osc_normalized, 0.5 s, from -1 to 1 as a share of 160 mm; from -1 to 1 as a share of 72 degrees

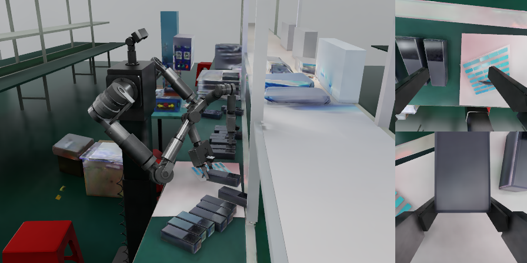R 413 -181 97, 39 -14 -91, -33 -94 1, 53. L 504 167 151, -1 0 -100, 8 -100 0, 78. Camera 521 -1774 903, -10 93 -34, 99 11 0

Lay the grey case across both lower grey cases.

[0.087, 0.773, -0.064, 0.000, 0.000, 0.189, 0.01, 0.008, -0.246, -0.003, 0.000, 0.000, 0.000, -0.94]
